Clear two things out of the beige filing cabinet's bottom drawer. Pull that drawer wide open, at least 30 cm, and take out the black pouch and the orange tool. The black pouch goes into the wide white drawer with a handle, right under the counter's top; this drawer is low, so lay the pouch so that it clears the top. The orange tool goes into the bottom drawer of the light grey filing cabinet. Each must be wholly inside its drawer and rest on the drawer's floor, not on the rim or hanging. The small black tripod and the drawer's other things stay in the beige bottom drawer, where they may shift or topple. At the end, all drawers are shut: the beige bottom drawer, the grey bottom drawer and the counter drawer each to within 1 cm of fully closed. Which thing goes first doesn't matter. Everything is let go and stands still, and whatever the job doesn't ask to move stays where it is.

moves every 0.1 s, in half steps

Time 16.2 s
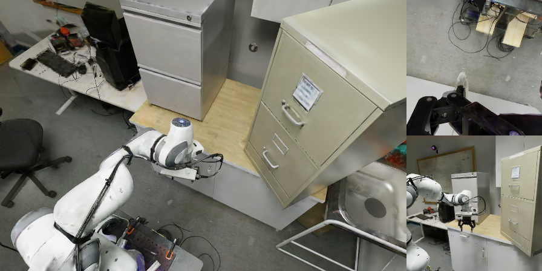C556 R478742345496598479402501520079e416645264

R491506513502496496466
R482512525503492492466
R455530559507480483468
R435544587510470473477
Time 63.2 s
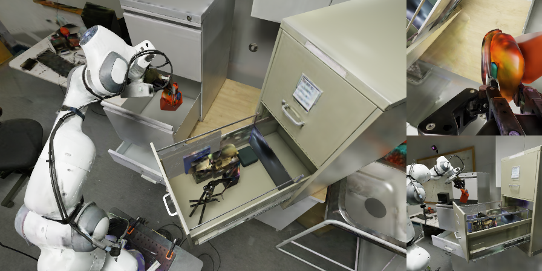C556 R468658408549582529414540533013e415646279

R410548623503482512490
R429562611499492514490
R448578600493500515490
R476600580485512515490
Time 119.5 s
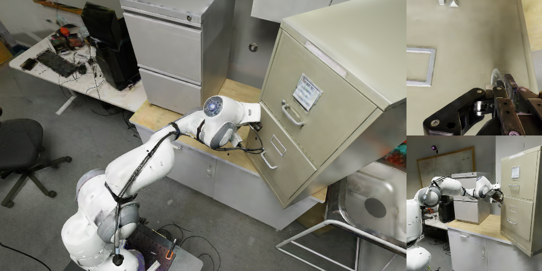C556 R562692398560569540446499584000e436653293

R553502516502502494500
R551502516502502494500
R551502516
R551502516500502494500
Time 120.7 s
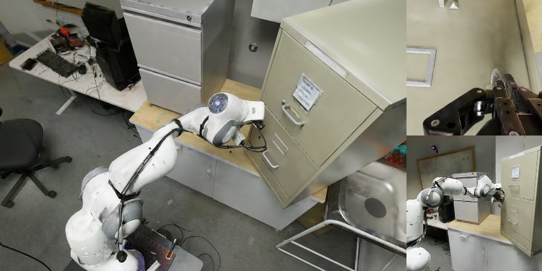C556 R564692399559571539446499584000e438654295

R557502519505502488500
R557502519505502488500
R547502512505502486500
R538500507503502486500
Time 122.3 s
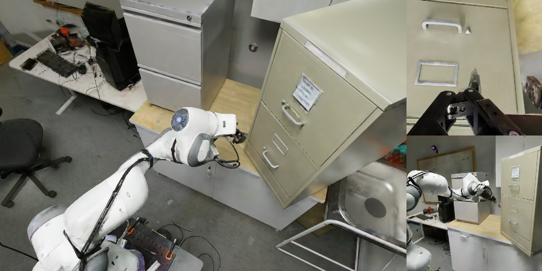C556 R540684379563567540447500585052e423646264

R444514469500500502527
R461518481500500500519
R473518488498500500510
R479518492
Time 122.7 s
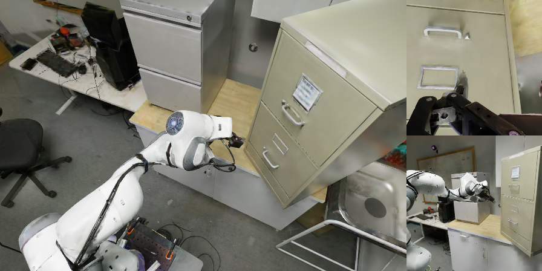C556 R536685376562567540446499584079e421646259

R481516492
R481514492
R483510493
R487506493
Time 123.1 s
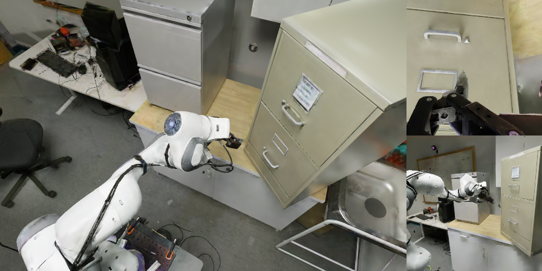C556 R534686376562568540446500584079e420646258

R493502493
R498500496
hold
R504498502
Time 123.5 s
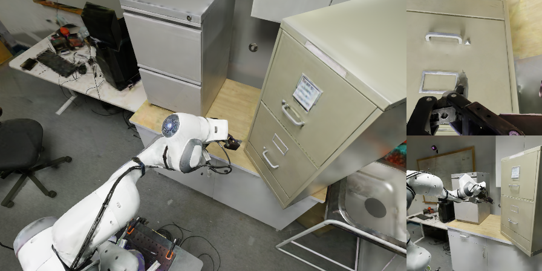C556 R533687375562567540446500584079e419646257

R504500504
R504500504
R504500504
R504500504
R504500504
R504500504
R504500504
R504500504
R504498504
R504498504
R504496504
R502496502
R502496502
R502496502
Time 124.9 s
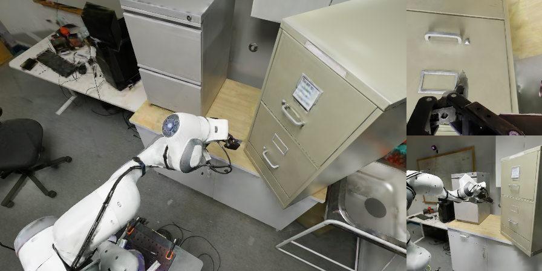C556 R533687375562567540446500584079e420646257

hold
hold
hold
hold
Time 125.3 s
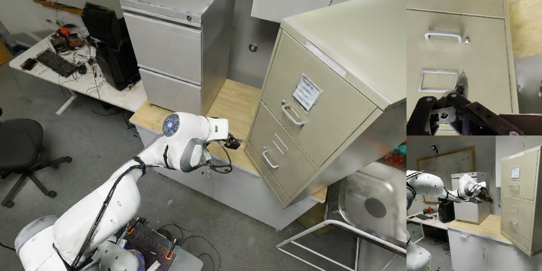C556 R534686376563567540446500584079e420646257

hold
hold
hold
hold
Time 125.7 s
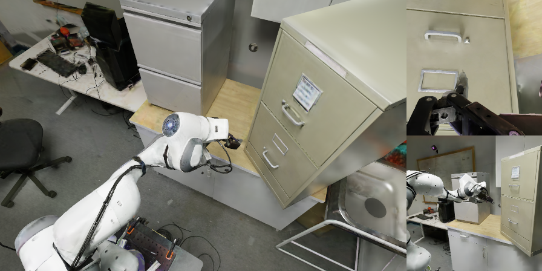C556 R534686376563567540446500584079e420646257

hold
hold
hold
hold
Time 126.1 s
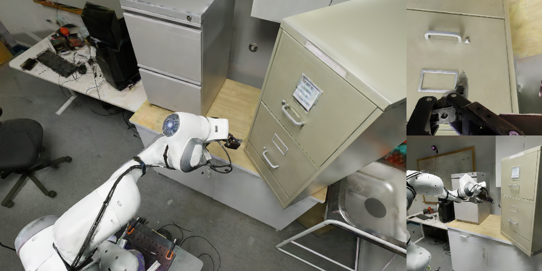C556 R534686376563567540446500584079e420646257

hold
hold
hold
hold
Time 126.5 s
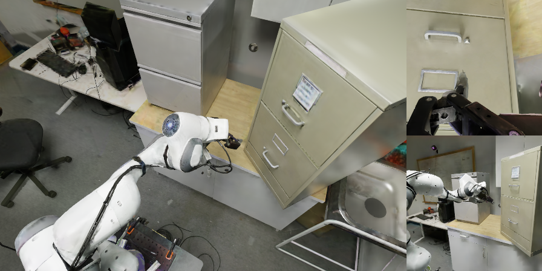C556 R534686376563567540446500584079e420646257

done
